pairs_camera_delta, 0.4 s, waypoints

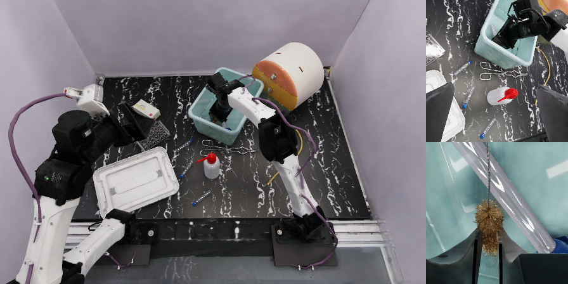R 13 -95 1105, -9 19 98, 82 57 -4, 16. L -206 -51 699, 33 -61 72, 85 -14 -50, 90. Camera 949, -1 -50 -86

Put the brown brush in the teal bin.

R: position x=-10 y=-6 z=-1 rotation rx=+2.8 ry=-1.6 rz=-1.2 grip=-16 | L: position x=+0 y=+0 z=+0 rotation rx=+0.1 ry=+0.0 rz=+0.0 grip=+1
